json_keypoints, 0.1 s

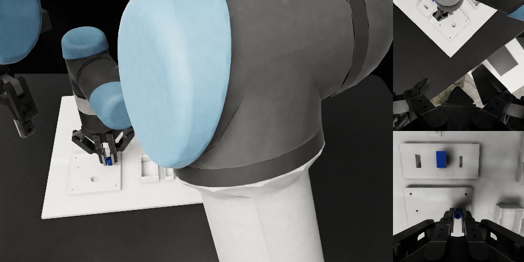R 474 156 41, 0 0 -100, 7 -100 0, 11. L 330 251 295, -1 2 -100, -68 -73 -1, 85. Camera -119 4 697, 71 -5 -70, -6 -100 1
{"right": {"points": [474.2, 156.0, 161.3, 472.8, 171.8, 41.4, 475.1, 140.7, 41.3]}, "left": {"points": [331.0, 249.4, 414.9, 294.3, 213.2, 294.5, 366.1, 289.7, 295.4]}}

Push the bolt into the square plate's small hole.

{"right": {"points": [474.2, 156.0, 161.3, 471.8, 185.3, 41.4, 476.1, 127.2, 41.3]}}
